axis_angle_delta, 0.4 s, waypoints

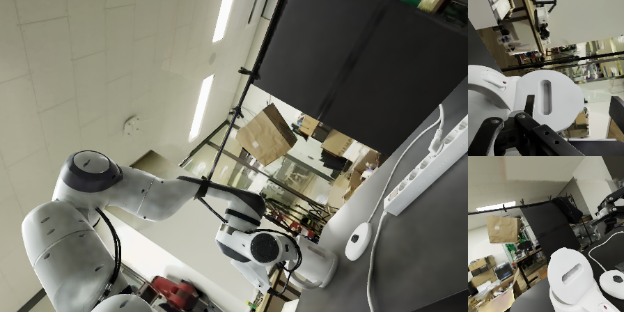R 496 338 242, 51 85 -12, 23 -1 97, 80. Camera -61 -564 337, 69 71 17, 46 -24 -85

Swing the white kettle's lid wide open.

position: -1.7 -1.6 0.2; rotation: -0.99 -0.15 -0.06 0.7; gripper: 8.0
